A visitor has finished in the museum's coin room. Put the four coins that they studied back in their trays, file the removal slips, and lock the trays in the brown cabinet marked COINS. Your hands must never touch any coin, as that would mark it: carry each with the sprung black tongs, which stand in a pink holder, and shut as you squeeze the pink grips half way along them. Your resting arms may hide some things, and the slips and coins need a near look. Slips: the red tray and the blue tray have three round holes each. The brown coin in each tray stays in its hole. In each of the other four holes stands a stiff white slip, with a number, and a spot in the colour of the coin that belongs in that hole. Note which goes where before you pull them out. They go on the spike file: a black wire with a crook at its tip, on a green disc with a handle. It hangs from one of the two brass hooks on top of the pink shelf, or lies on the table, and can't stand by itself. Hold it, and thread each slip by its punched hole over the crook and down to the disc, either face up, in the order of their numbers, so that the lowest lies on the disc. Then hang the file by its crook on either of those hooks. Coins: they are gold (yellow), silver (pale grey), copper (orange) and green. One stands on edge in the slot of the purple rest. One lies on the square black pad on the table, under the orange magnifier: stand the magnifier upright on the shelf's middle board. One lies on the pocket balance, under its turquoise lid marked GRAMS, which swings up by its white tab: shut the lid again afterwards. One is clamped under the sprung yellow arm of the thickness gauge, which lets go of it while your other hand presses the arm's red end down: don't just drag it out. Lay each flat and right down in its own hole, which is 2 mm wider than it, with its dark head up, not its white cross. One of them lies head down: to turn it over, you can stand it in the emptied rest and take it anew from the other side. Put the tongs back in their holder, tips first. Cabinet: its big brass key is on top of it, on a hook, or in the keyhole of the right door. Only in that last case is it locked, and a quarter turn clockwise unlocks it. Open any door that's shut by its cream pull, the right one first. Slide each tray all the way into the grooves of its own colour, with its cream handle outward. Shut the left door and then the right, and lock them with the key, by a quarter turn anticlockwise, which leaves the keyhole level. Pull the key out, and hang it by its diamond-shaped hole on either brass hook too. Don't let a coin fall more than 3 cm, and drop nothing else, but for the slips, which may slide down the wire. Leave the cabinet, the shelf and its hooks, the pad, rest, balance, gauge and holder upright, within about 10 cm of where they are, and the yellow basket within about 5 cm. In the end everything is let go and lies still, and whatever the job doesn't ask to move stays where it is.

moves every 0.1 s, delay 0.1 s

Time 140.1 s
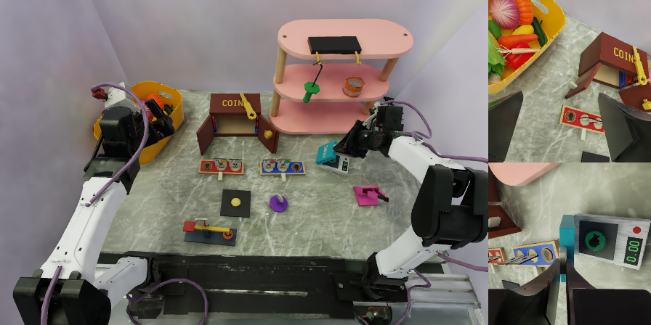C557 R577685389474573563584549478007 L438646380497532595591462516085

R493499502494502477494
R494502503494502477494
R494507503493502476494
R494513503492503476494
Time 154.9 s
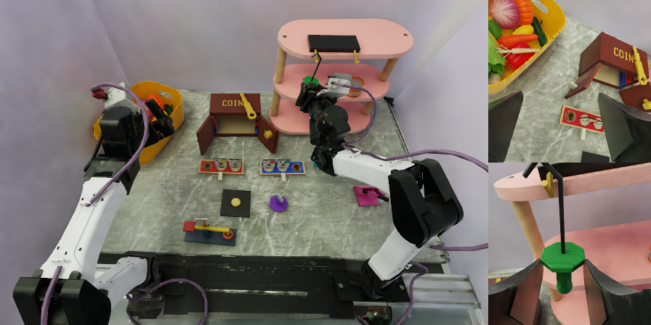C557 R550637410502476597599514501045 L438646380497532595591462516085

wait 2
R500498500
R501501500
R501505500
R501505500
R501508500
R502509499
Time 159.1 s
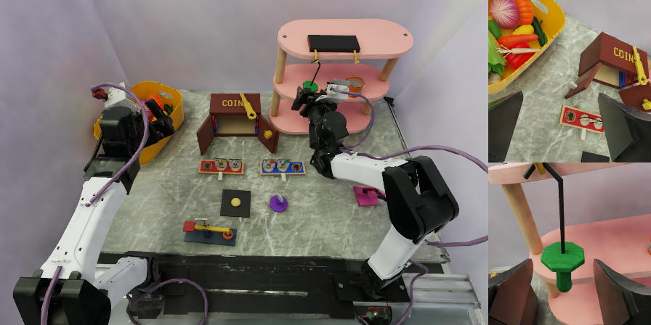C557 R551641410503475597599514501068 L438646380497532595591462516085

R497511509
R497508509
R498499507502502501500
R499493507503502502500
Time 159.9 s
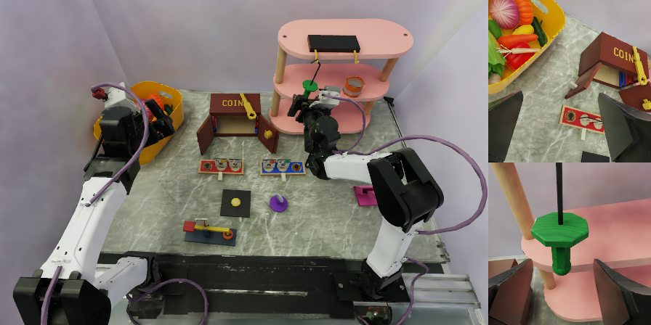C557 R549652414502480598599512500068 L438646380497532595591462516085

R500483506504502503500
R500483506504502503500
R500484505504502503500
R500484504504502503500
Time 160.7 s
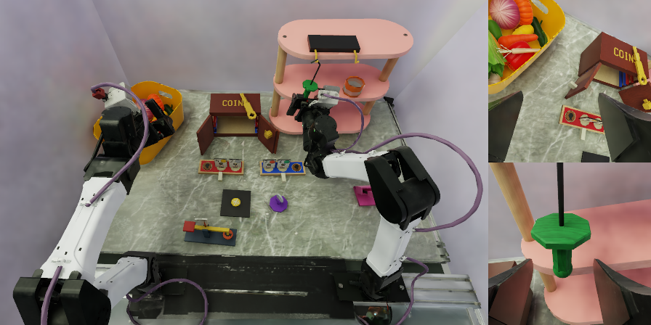C557 R549650415503477597599513500068 L438646380497532595591462516085

R500491501
R501497500
hold
hold
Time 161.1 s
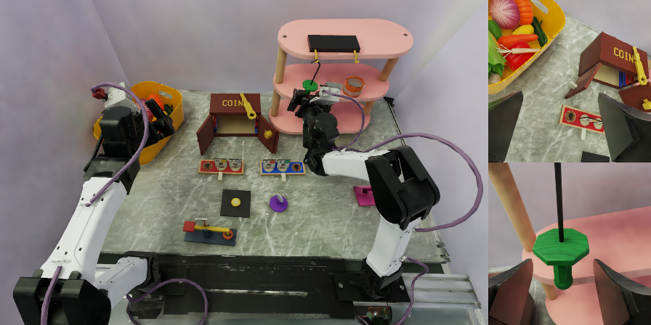C557 R550648416505476597599515498068 L438646380497532595591462516085

hold
hold
R499500500500500500460
R500500500500500500460
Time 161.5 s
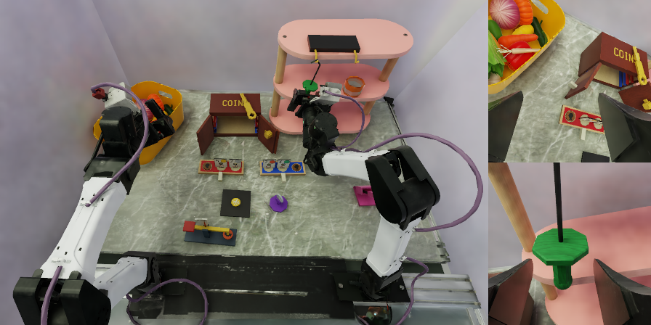C557 R550648416505476597599515498057 L438646380497532595591462516085

R500500500500500500460
R500500500500500500471
R500500500500500500475
R499500500500500500484
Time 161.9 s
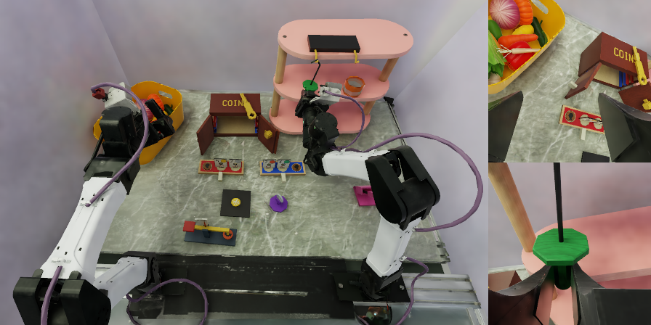C557 R550648416505476597599515498017 L438646380497532595591462516085

R500500500500500500484
R500500500500500500484
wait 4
R499496500
R499492500
R498486500
R498482499
R498478498
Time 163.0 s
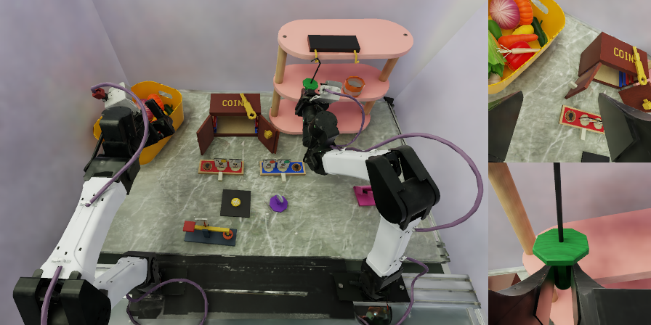C557 R550647417506476597599515498017 L438646380497532595591462516085

R498474496
R499476495
R499480494
R498487495
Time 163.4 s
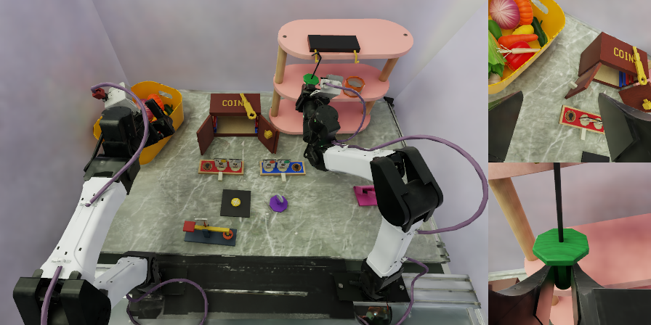C557 R550642417506476597599515497017 L438646380497532595591462516085

R498491495
R498490495
R498489495
R498489495
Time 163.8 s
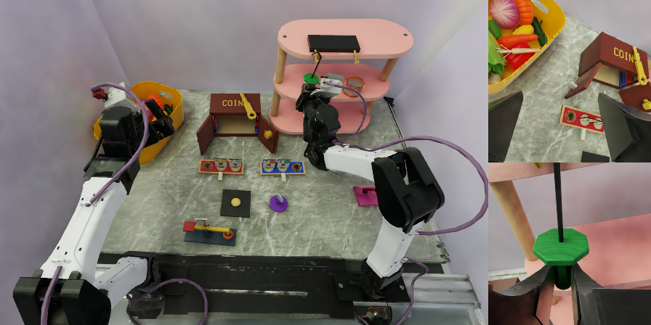C557 R549643417506477597599514497017 L438646380497532595591462516085

R499490497
R500494499
hold
R500503501
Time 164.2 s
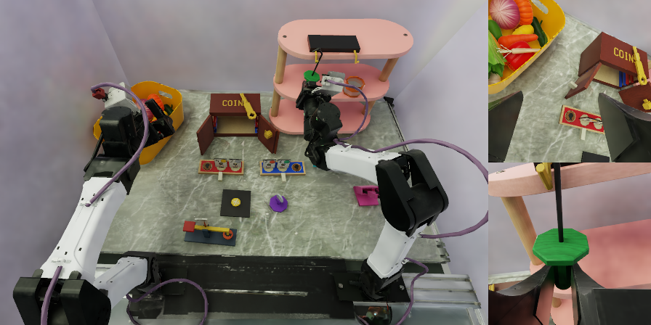C557 R549639416506475597599515498017 L438646380497532595591462516085

R501503500
R501503501
R501503500
R501502500
R501502500
R501502500
R501502500
R501502500
R501502493 L512504492501505502494
R501503485 L524508484501510503494
R501503478 L535513476502514505495
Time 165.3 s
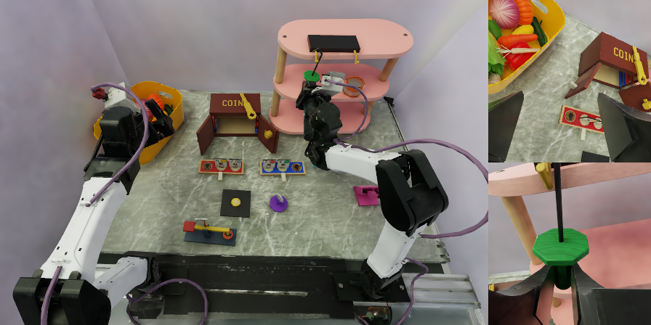C557 R549640416506476597599515498017 L439647379498532595591462515082

R500502479 L529509480502512505500
R497499476501497500490 L530509480503513506493
R496500474501495501490 L530510481503513506493
R494504469500492501490 L536516476502516507495
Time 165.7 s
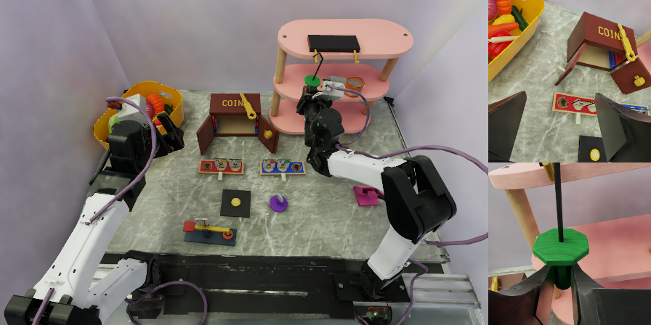C557 R549640409505477597599514498017 L450650371511531594594466500073

R493502475501493501490 L527511481502512506500
R488501475501489503490 L526509482503512506493
R483503475501485503490 L528512481503512506493
R480508471500481503490 L534517477502514507495
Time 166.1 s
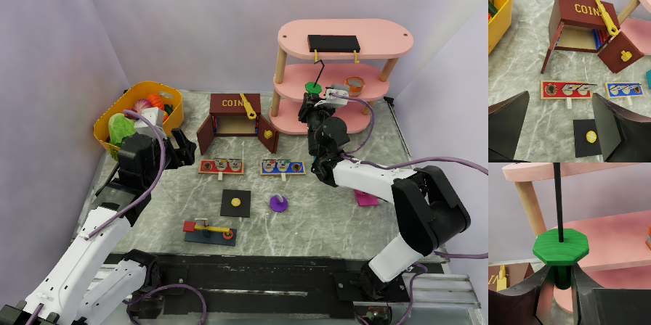C557 R548640402499477597599514504017 L460653364524530592594470485067

R481505476500483504490 L526512482502511506500
R480503475500482504490 L524509483503510506494
R478505474500481504490 L524511483503510506494
R476509469499479504490 L532516477503512507495
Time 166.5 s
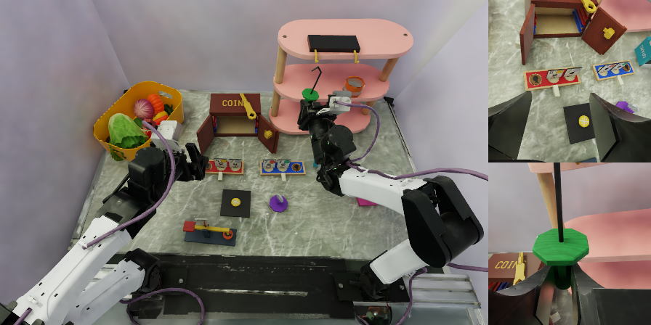C557 R545640396487477596597516517017 L469656357536530589592475471061

R479509474499482503490 L525512483503510505500
R478507474499481504490 L523511484504509505493
R478507473499481504490 L523510484504509505493
R477509468498479504490 L530512479505512506495
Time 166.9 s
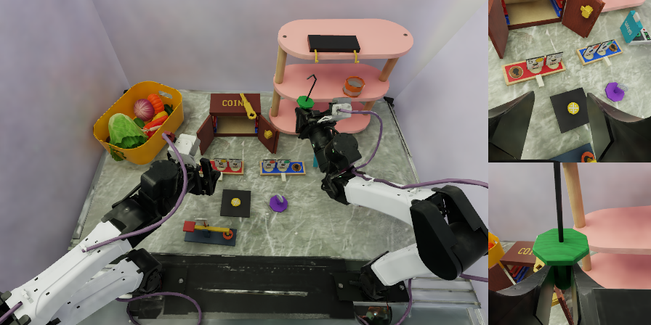C557 R540642390473477594593518531017 L479660350546530584589480459055

R481507473499482503490 L525509483504510505500
R480506472499482504490 L524509485504509505493
R480508471499481503490 L525510485504509505493
R478511467498479504490 L532514480504512506495
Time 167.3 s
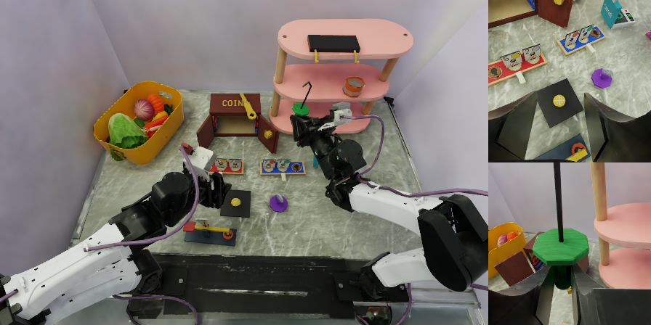C557 R536642383461477589588520544017 L488662343556530577583484446048

R481507472499482503490 L525513484503509505500
R481504471499482504490 L524512485504509505493
R481504469499481504490 L526511485504509504493
R480506465499479504490 L534513479505513505495
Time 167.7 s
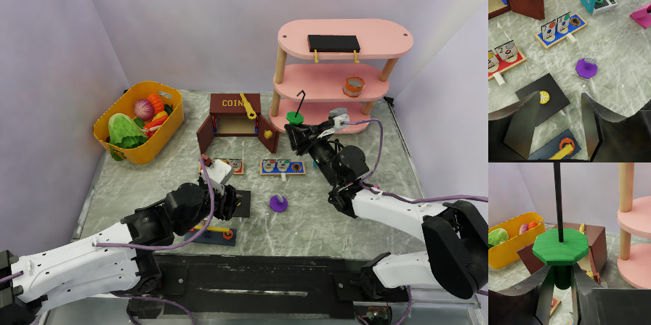C557 R531644377449477583580522556017 L497665336564532570576489435041

R483506471499483504490 L526512484504510505500
R482505470499482504490 L526511485504510504493
R481506469499481504490 L527510484504510504493
R480506465499479504490 L535512478504513504495
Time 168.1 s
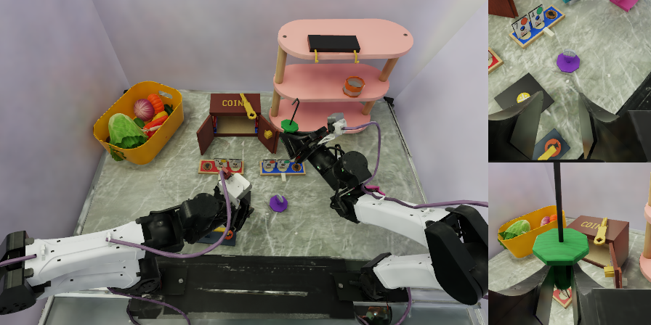C557 R527645370438477575571524567017 L506669329571534562567494426035

R484504470499483504490 L528510482504511503500
R482505464499480504490 L516502492504505501500
R479505457499476505490 L507494500504501498500
R483505463499479504490 L503494502503500498500
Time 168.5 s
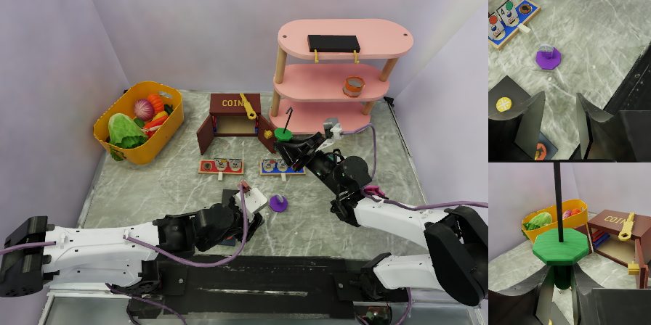C557 R522646363427476564558526577017 L512673324575536555560498420035

R482505461498478504490 L502495501
R483506464498479504490 L502496501
R483509463498479503490 L502497501
R486511471497484502490 L502497501
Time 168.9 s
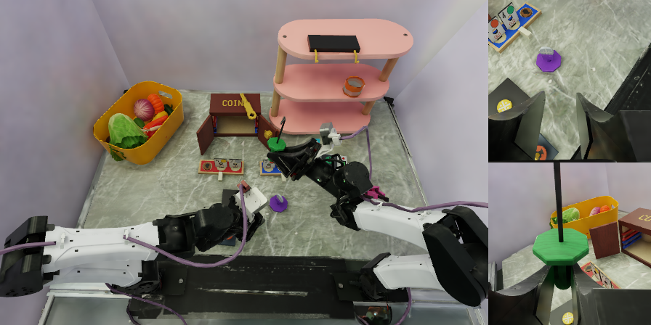C557 R517645355419472551545527585017 L512673324575535556560499420035

R488513476497486501490 L501498500
R490513479496488501490
R491514480496488501490
R492514481496489500490
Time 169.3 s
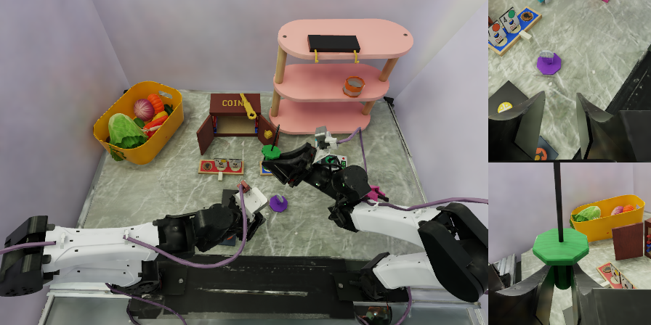C557 R513645349413470540532527591017 L513672324575534556560499420035

R493514483496490500490
R493513484496491500490
R493514484496491500490
R493515485496492499490
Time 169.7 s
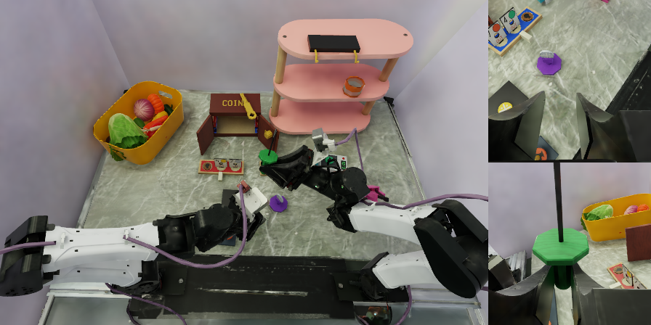C557 R512645346411469533525527593017 L513672324575534556560499420035

R495515487496493499490
R497514490496495499490
R498514493496496499490
R498514495495497499490
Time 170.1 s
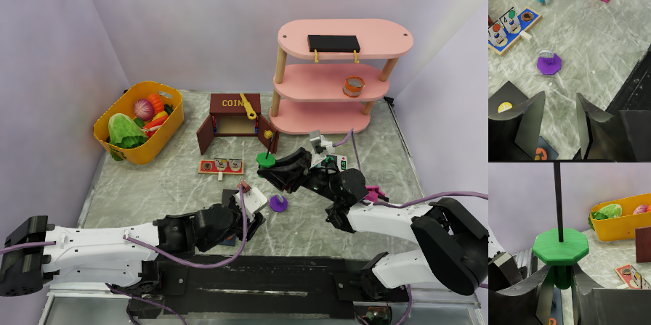C557 R511645344410469530522527594017 L513672324575534556560499420035

R498515495495497499490
R499514496495497498490
R499513496496498498490
R499507497
